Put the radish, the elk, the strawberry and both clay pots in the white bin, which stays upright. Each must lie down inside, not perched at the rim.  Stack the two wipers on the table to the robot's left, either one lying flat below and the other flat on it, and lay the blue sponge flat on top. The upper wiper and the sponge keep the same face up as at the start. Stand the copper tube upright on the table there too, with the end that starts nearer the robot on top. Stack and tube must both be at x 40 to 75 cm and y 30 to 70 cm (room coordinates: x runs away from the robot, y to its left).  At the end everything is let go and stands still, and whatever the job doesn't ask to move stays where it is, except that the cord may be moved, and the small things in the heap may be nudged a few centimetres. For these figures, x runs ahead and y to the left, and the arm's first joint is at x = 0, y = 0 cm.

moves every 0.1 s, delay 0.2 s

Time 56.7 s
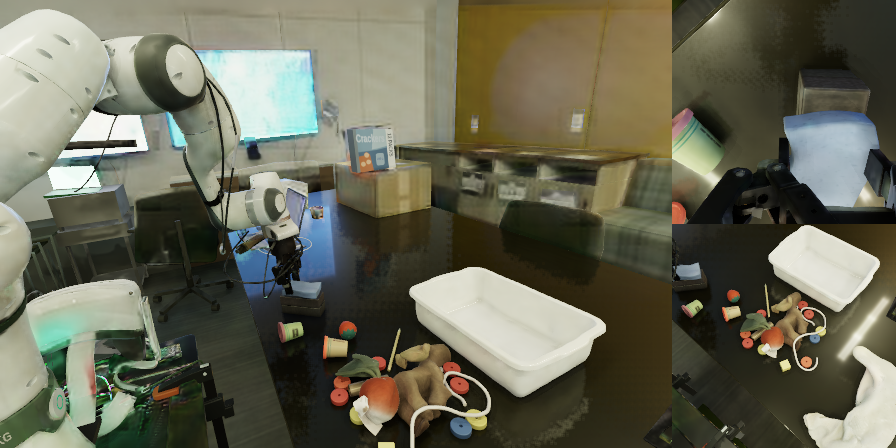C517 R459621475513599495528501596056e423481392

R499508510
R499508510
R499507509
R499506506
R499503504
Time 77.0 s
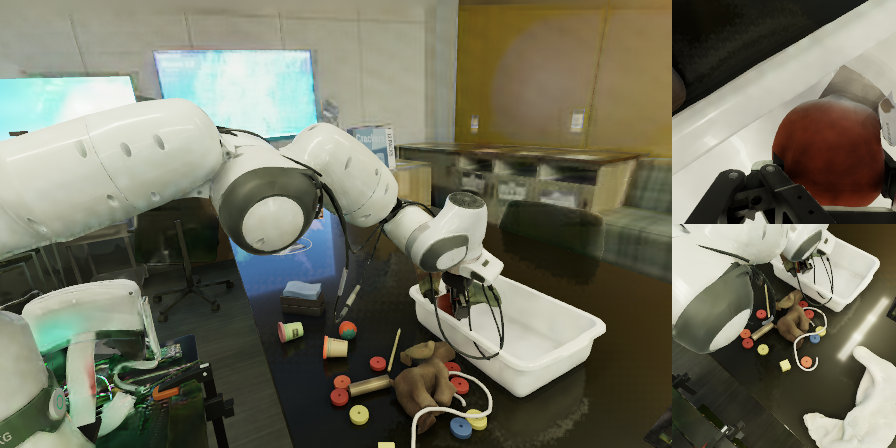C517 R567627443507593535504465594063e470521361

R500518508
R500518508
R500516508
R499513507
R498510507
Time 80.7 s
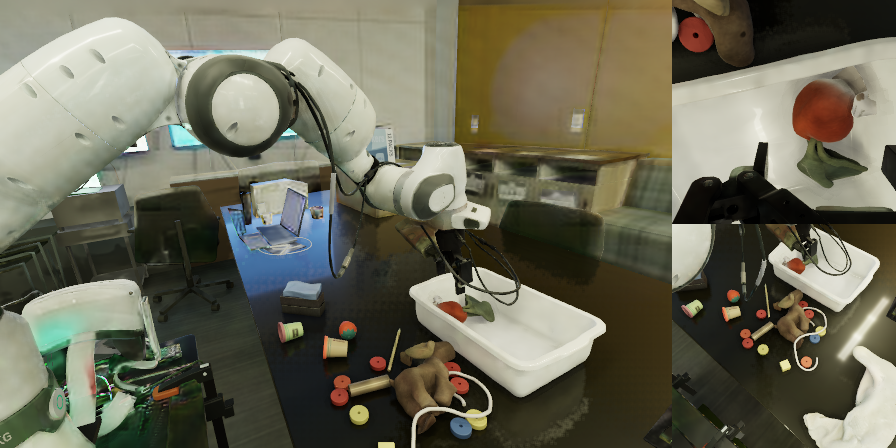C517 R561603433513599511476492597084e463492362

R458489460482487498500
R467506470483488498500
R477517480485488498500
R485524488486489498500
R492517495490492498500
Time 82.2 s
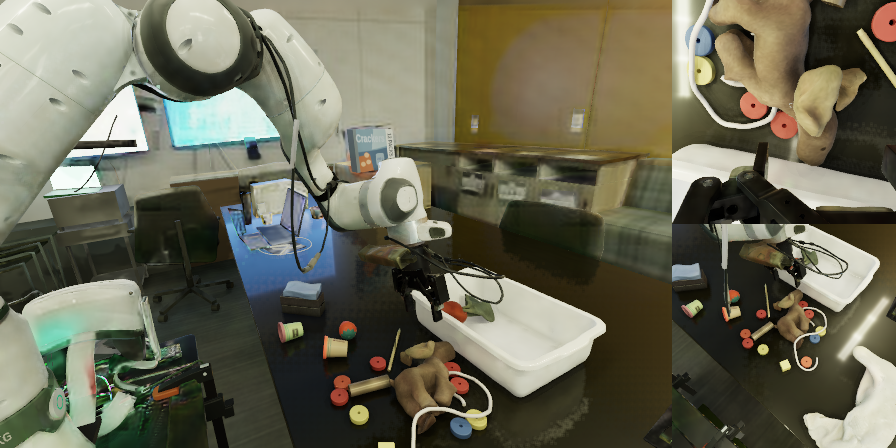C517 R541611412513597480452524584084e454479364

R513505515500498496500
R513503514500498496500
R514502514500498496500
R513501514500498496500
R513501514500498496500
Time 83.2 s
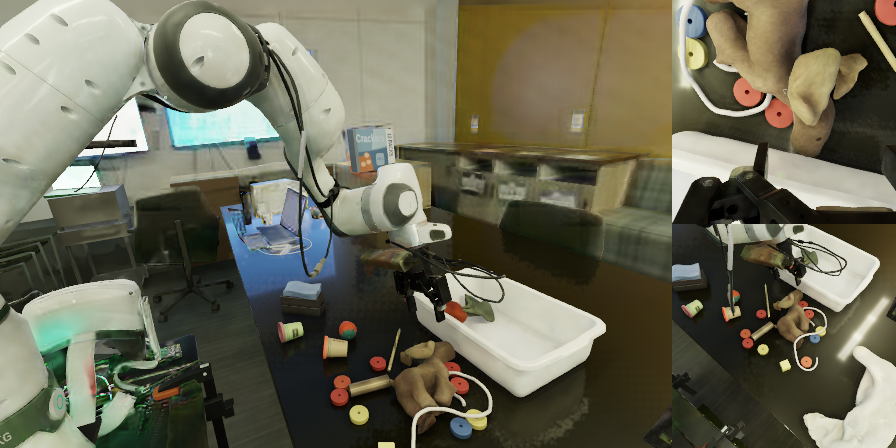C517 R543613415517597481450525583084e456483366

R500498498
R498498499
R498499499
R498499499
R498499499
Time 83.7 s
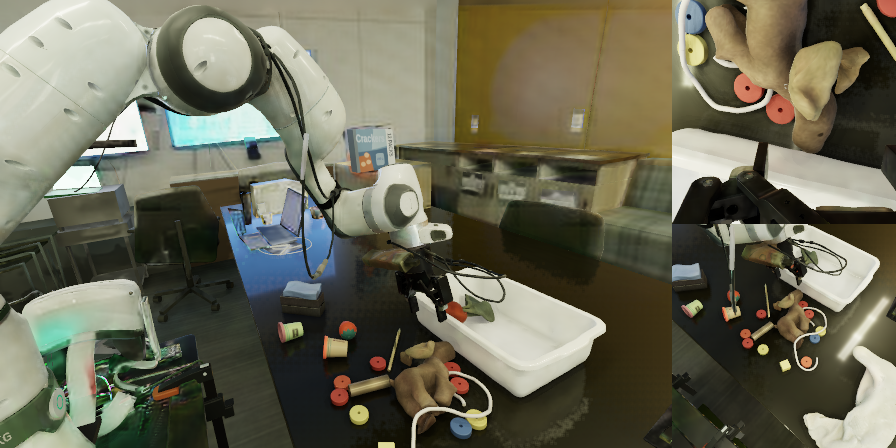C517 R544614415518596480451526583084e456484367

R498499499
R498499499
R498499499
R498499499
R498499499
R498499499
R498499499
R498499499
R498499499
R501512496501499498488
R505525494502499496488
R508537491502499495491
R511543491502499496500
R512542493502499497500
R511531497
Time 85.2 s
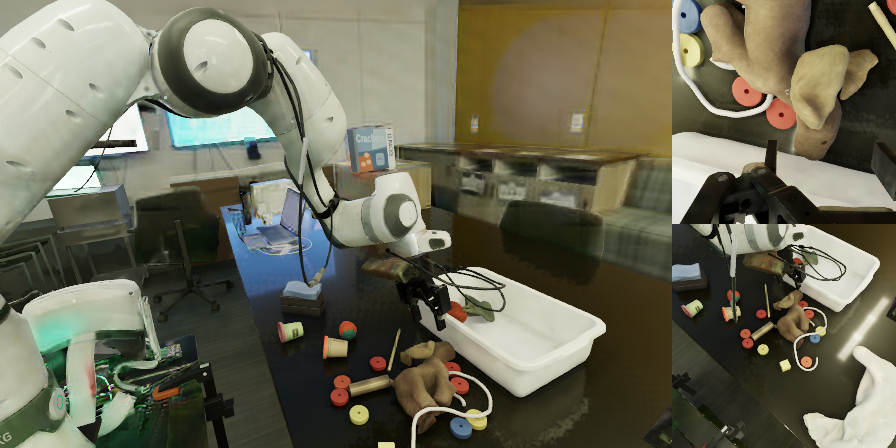C517 R545619413521596482451526583072e457485367

R512525500
R513521501
R514520502
R515520501
R515519501
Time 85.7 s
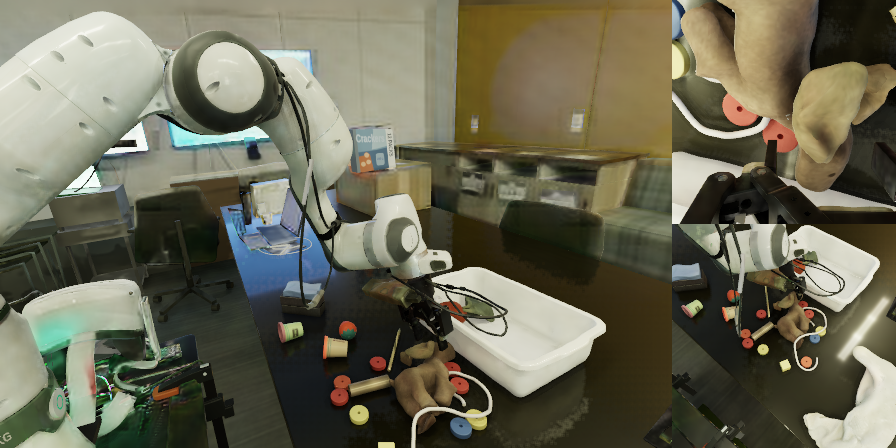C517 R545628411522596484451525583072e459490367

R514515502
R514515502
R513515502
R513516502
R513516501
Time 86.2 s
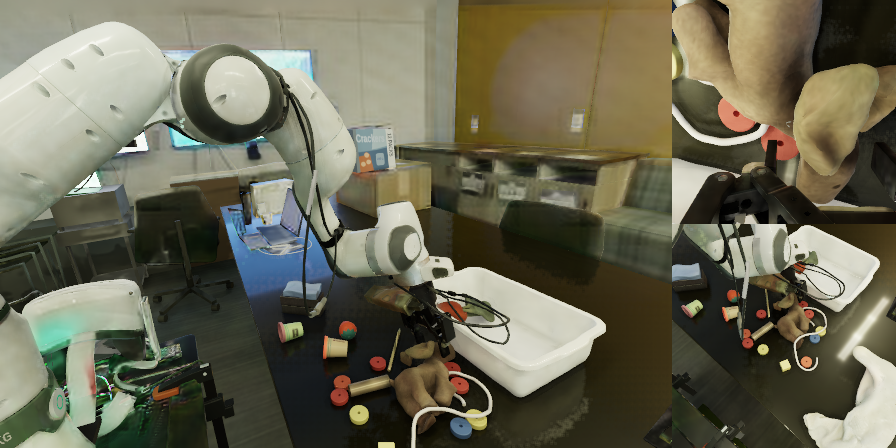C517 R546632410522596484451525583072e460493368

R513513502
R512511502
R512509502
R511508502
R511507502
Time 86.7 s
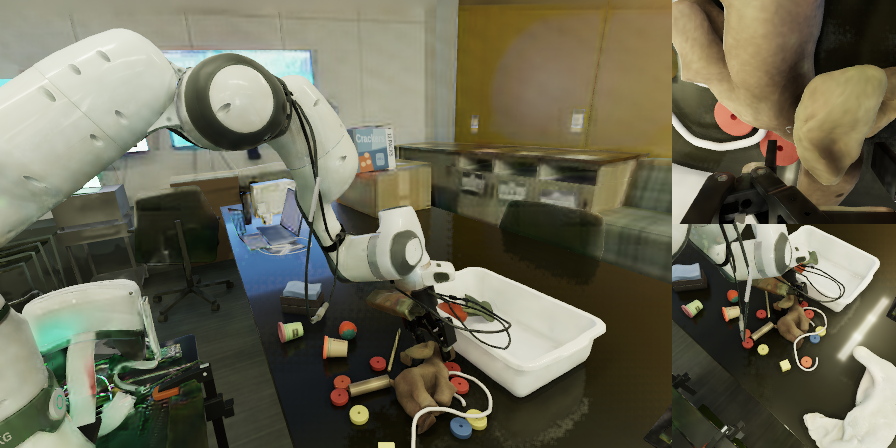C517 R547634410522596484451525583072e461496368

R510507502
R509507502
R506506501
R504503501
R502501501
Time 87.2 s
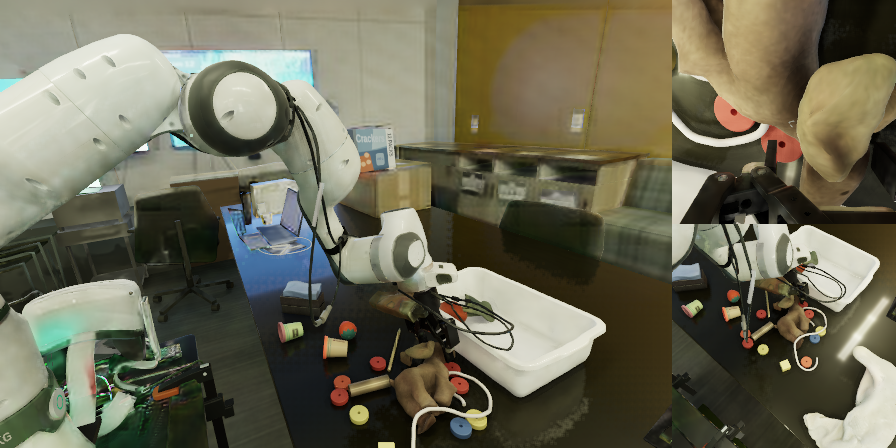C517 R549635410523596484451526583072e461497368

hold
R499498500
R498498500
R498498499
R498498499
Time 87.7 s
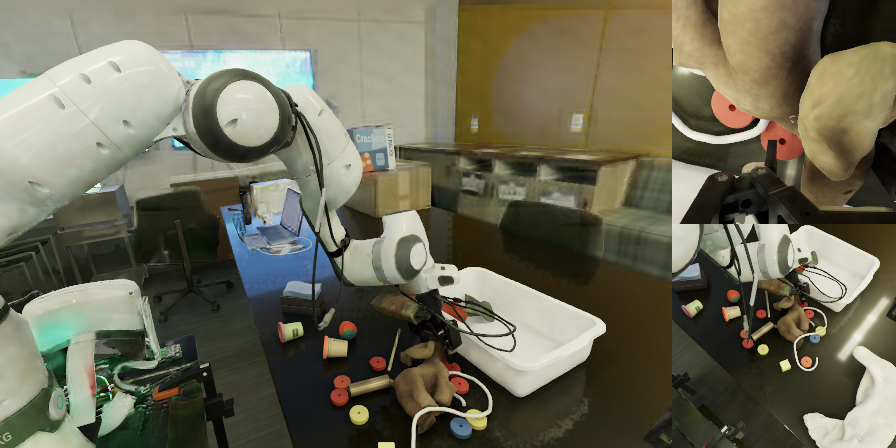C517 R550637411523596484451526583072e462499368

R498498499
R498498499
R498498499
R498498499
R498498499
R498498499
R498498499
R498498499
R498498499
R497499499
R497499499
R497499499
hold
R499500500500500500460
R499500500500500500460
R500500501500500500460
R500500501500500500460
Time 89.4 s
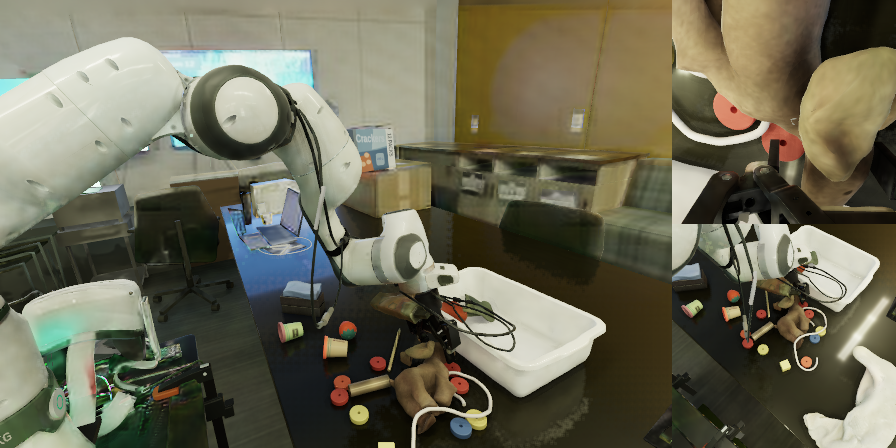C517 R549636411523596484451526583064e462498368

R500500501500500500460
R500501501500500500460
R500501500500500500460
R498492499500500500460
R496483498
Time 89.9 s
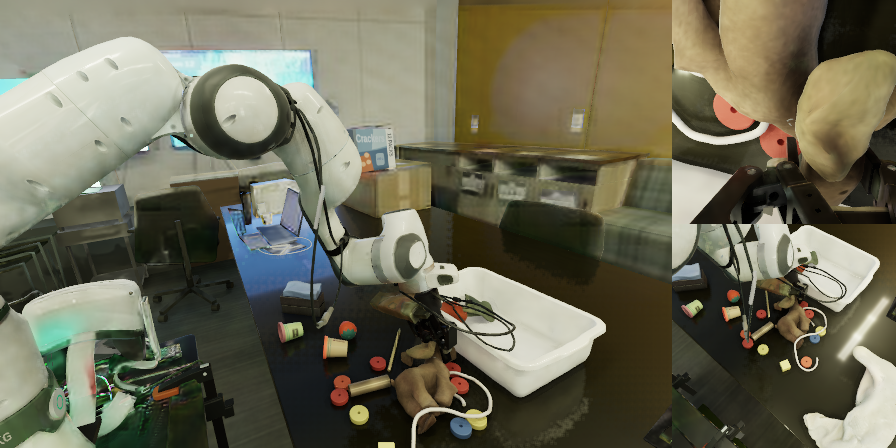C517 R549636411523596484451526583045e462498368

R490477495500498500490
R485472493500497500490
R481471491500493500490
R479471490501490501490
R483465492502486501490
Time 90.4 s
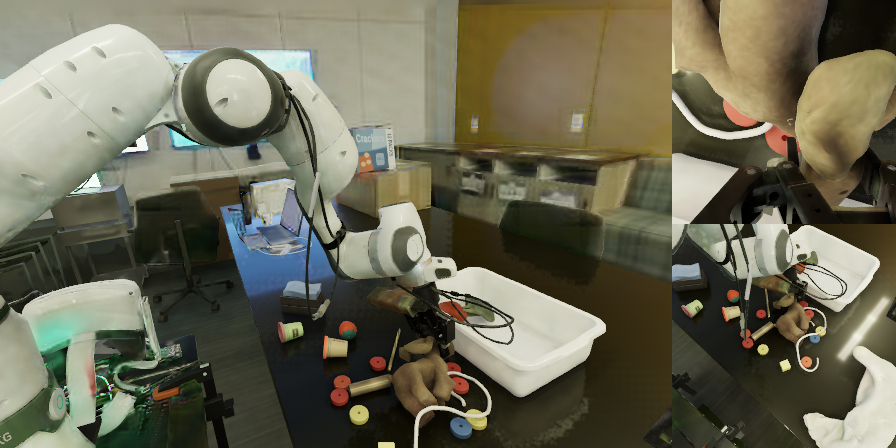C517 R548631410523596484450526583045e460493367

R488460494502483501490
R498449498503478501490
R505442502503475501490
R516440507503473500490
R524442511503473500490
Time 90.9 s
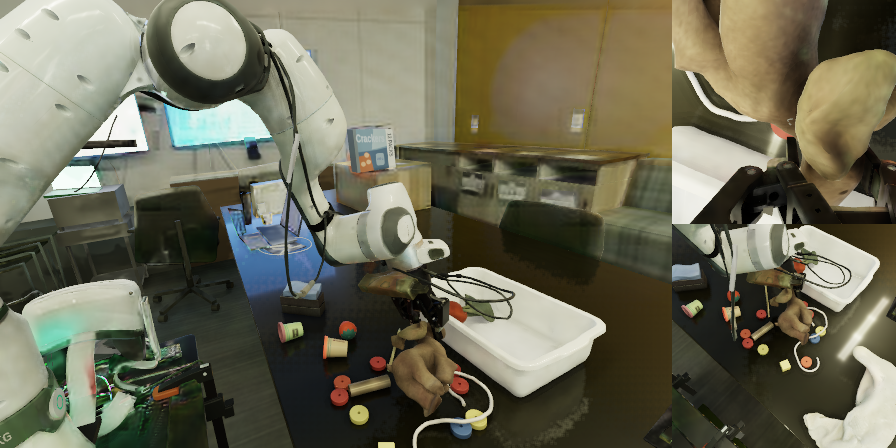C517 R543618409525596489435525572045e457481362

R532450515502473499490
R537457519501473499490
R542467522501475499490
R545474525501476500490
R541484523502481500490
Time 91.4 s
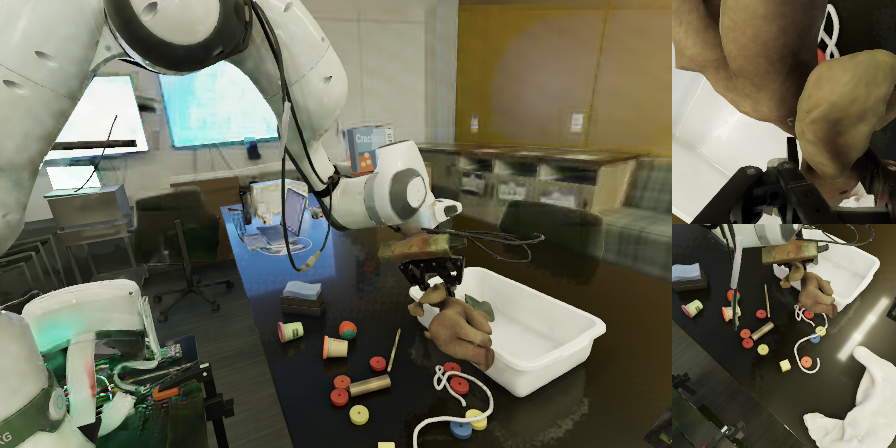C517 R552598414529596500415526546045e456473353

R544491525502482500490
R548495526503482499490
R545498525503484500490
R549501526503483499490
R552503527503482499490
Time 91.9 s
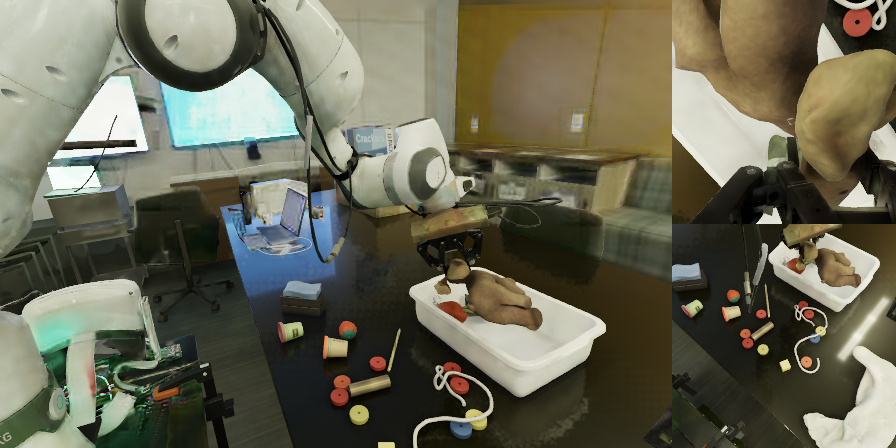C517 R563589422531595507407529522045e460478351

R548505525503484499490
R546518522503483498490
R543531520503482497490
R537534516504485498490
R530543510504484497490
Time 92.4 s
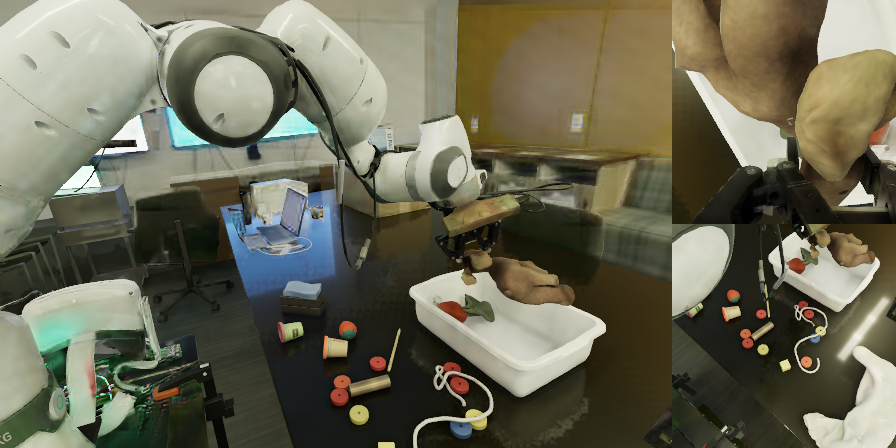C517 R575588429532594513405532503045e466488352

R525547506503483496490
R521543503504485495490
R519544502504487494490
R518546501504489494490
R517544500503491495490
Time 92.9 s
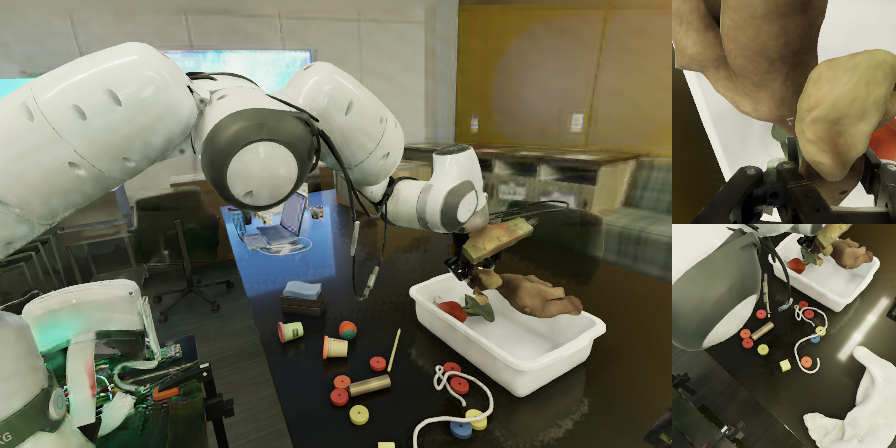C517 R580603434530593521408534480045e471505353

R516544500503495496490
R516541499503497497490
R516537499503499497490
R516527500503500497490
R516524500503501497490
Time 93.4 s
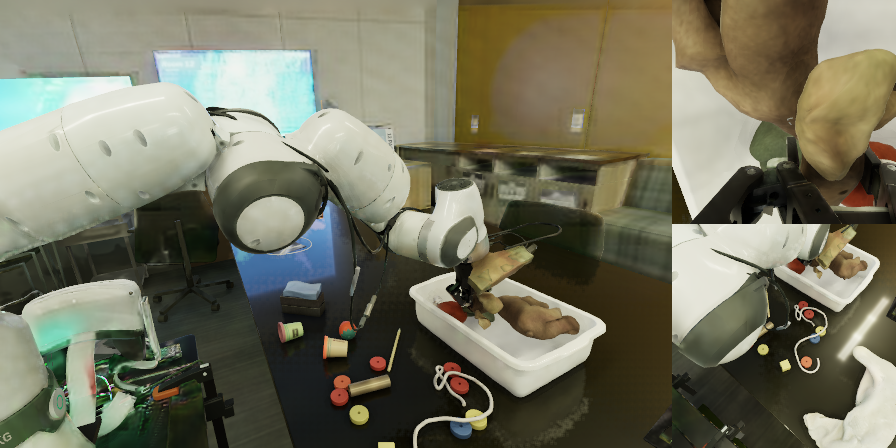C517 R580618434530592524411536472045e472516353

R515521500503501497490
R514520499503501497490
R513520499502500497490
R511521498502500497490
R509522498
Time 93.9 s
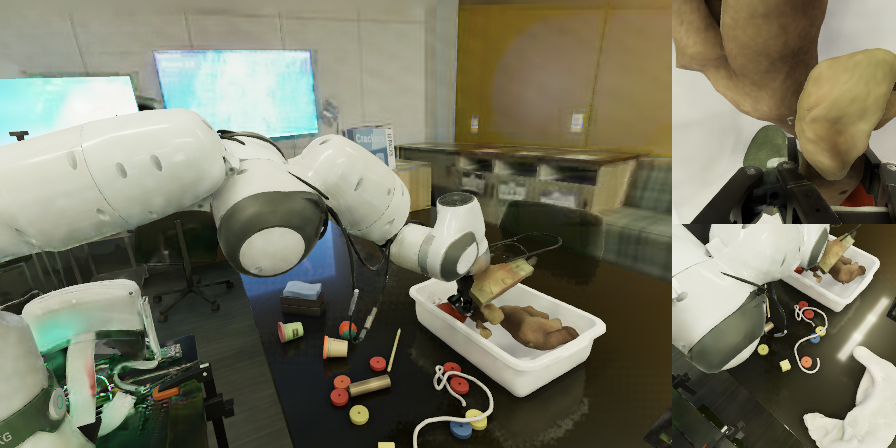C517 R582624434531592525412537472045e472523355

R508523498
R506524498
R505524498
R504522498
R504519498
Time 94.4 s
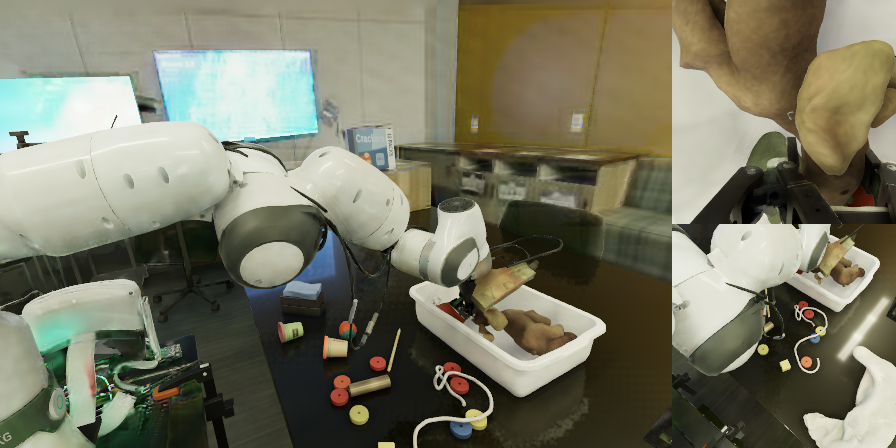C517 R583626434532591526412539472045e472527356

R504517497
R504516497
R503515497
R501512498
R500511499
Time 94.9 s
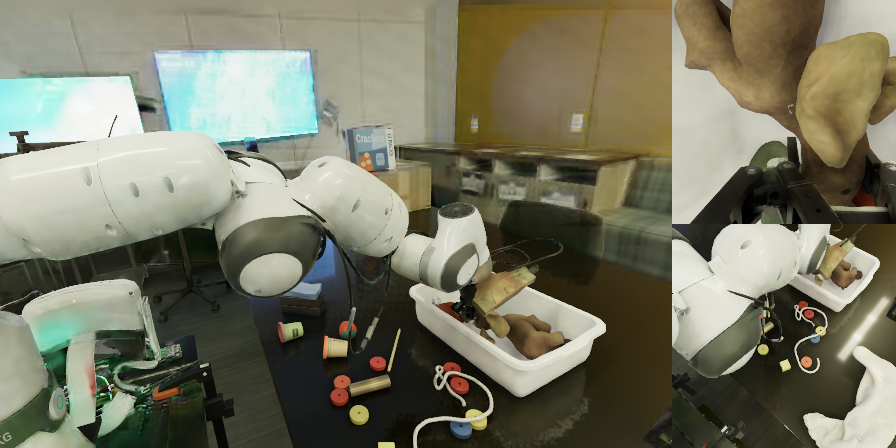C517 R584629434533591526413540472045e471530356

R499510499
R498510499
R498505498501501501524
R498499498501501501524
R498499498501501502524
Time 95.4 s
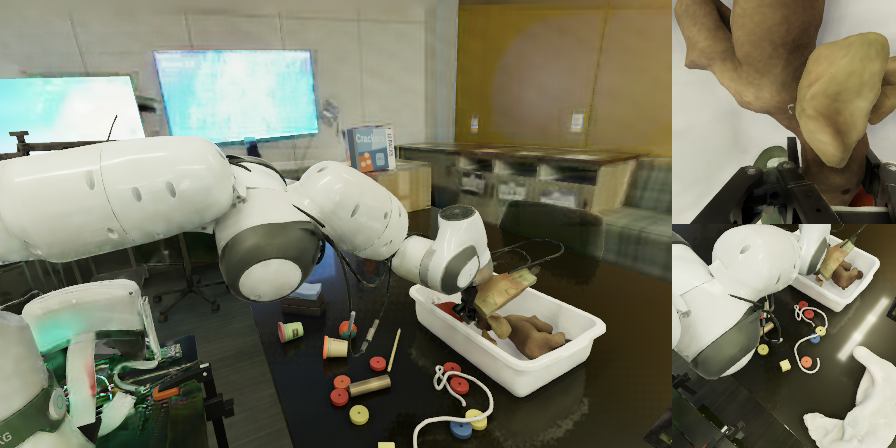C517 R585629434534590526413541472045e471532356

R498498498501501501517
R500497498501501501508
R501496497
R502496497
R502496497
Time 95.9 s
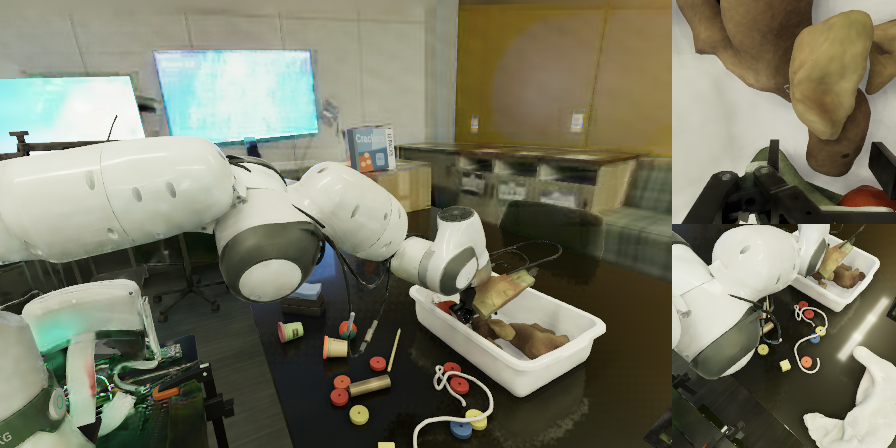C517 R584630434533591526413540472069e471532356

R502496497
R502496497
R501496497
R501496498
R499497499
R498498500
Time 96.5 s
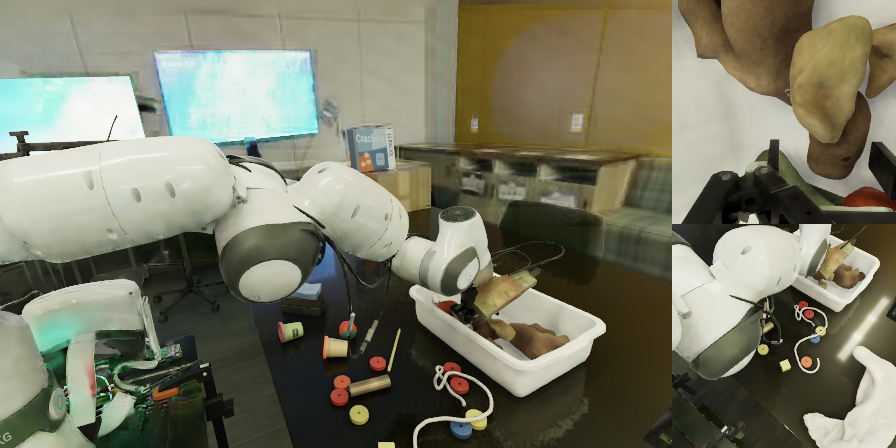C517 R584630434533591527412540473069e471532356

R497499501
R498500500
hold
hold
hold
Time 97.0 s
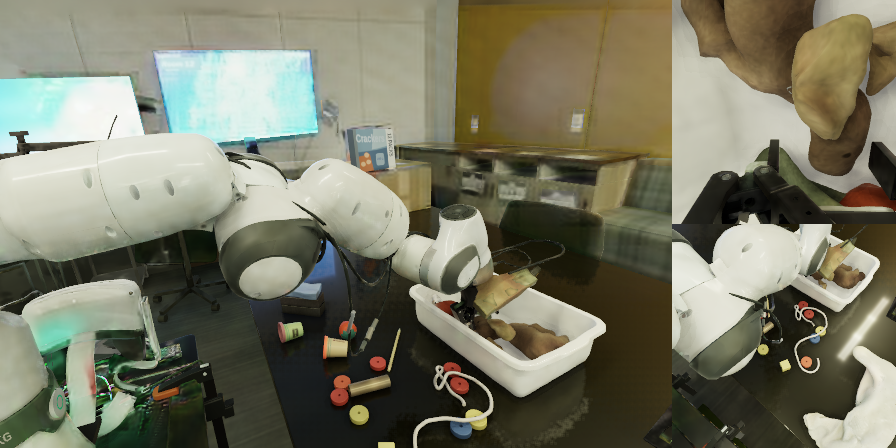C517 R584629434533591527412540473069e471531356

hold
R496492496
R491484493
R488464490500507503500
R486446487500513507500
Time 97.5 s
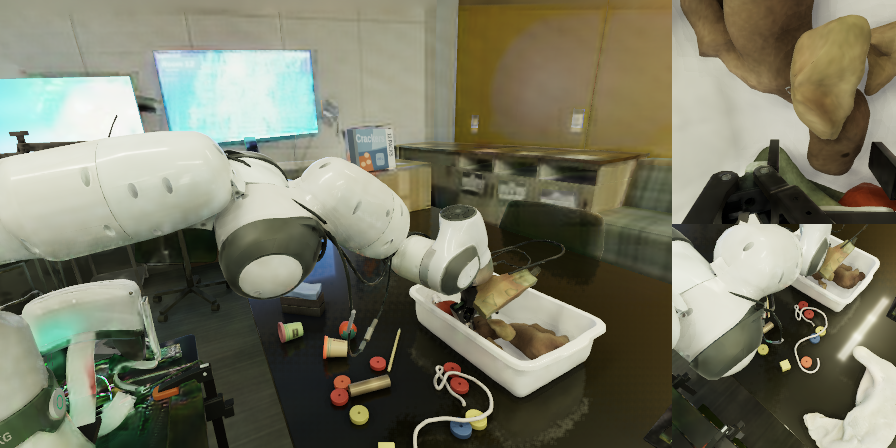C517 R584628434533590528413540473069e472528355

R479433488500519510500
R470428490500522512500
R458443492499521513500
R450459493498519512500
R446473493497518511500
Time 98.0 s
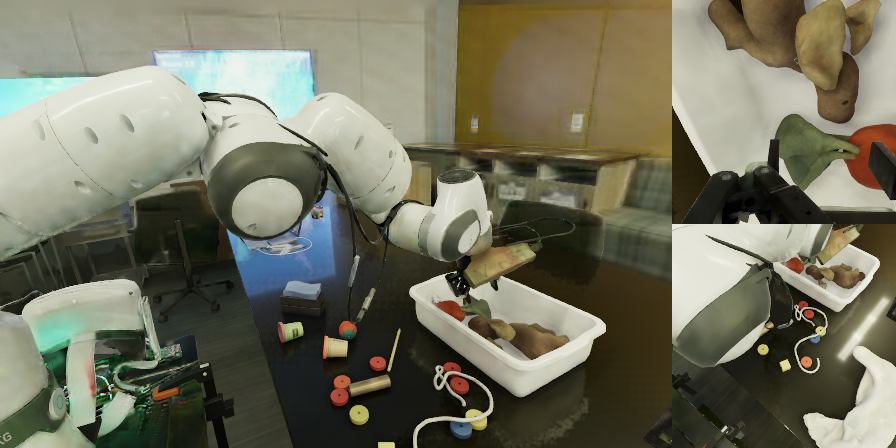C517 R580608434531591527407535490069e472509351

R458486492497513508500
R458492494497513507500
R457494497498514507500
R453495501499516507500
R464493503499513504500
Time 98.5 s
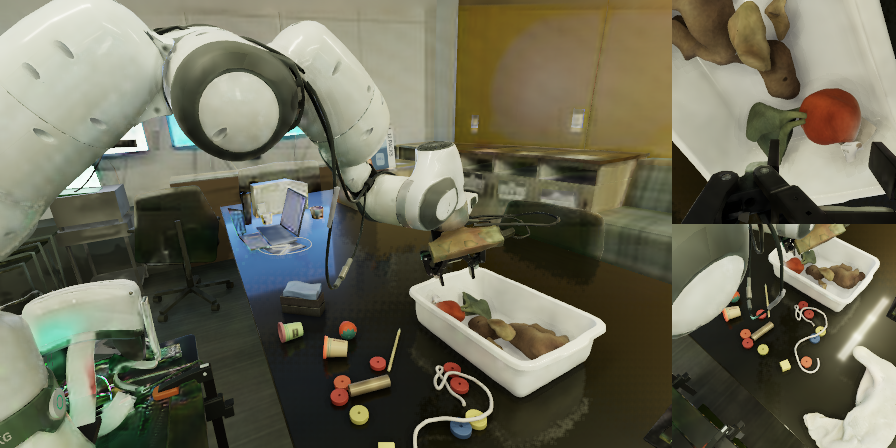C517 R564600433524594522403523508069e467490350

R464494505499513503500
R462495506499514503500
R458498508500516504500
R468497508500512502500
R467496509500512502500
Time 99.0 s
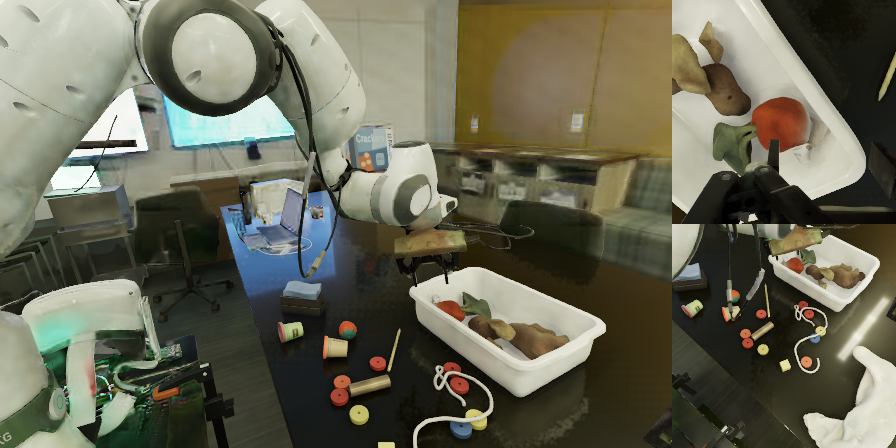C517 R548601432519597518404515524069e462481351

R465496509500514503500
R460497511500515503500
R469495511500512502500
R467495512500512502500
R466496512500513502500
